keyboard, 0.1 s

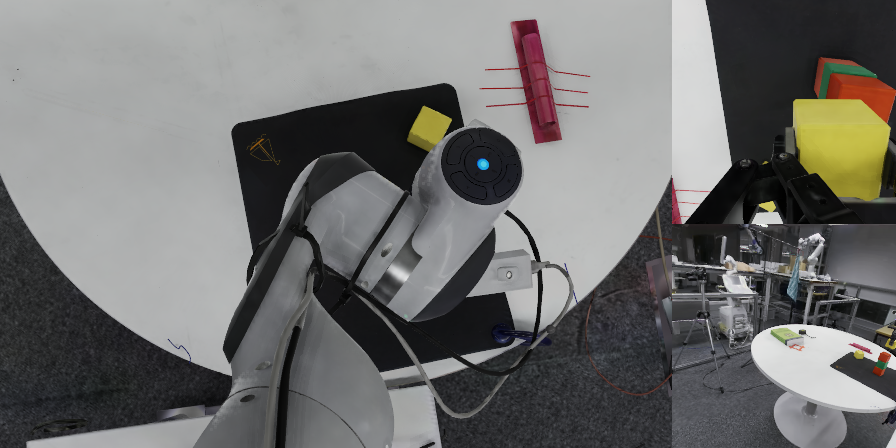R 111 937 169, -2 100 2, -99 -1 -13, 51. Camera 1153, -1 98 18, 100 1 0

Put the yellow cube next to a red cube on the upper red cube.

> a6 f4 w1 x40
